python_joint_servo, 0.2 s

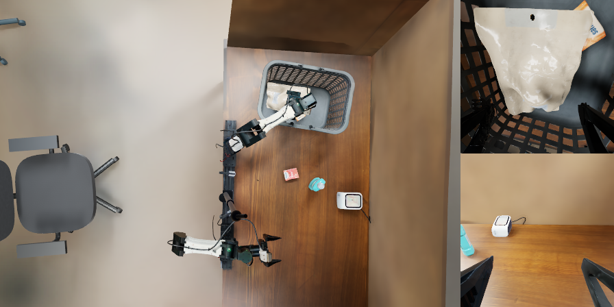R joints -5 2 0 -1 -9 1, 248 -247 185, 100 7 -6, 7 -100 -3, 104. L joints 32 103 83 -60 -14 41, 293 483 140, 3 29 -96, -13 -95 -29, 100. Camera -56 186 2009, 3 2 -100, 100 3 3
right.servo_j([-0.086, 0.032, -0.006, -0.023, -0.155, 0.009])
right.gripper.move(0.104)
left.servo_j([0.557, 1.789, 1.441, -1.048, -0.237, 0.718])
left.gripper.move(0.100)

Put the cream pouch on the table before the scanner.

left.servo_j([0.556, 1.797, 1.400, -0.999, -0.237, 0.716])
